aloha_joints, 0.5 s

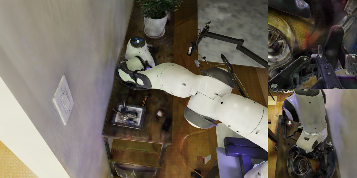R joints -19 75 -41 -58 39 144 27, 620 -597 76, 15 -38 -91, 98 17 9, 27. Camera 489 334 1046, 7 -62 -78, -99 -12 0
[-0.327, 1.310, -0.717, -1.014, 0.681, 2.518, 0.476, 0.30]

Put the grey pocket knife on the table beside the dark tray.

[-0.278, 1.215, -0.713, -1.154, 0.657, 2.522, 0.440, 0.00]
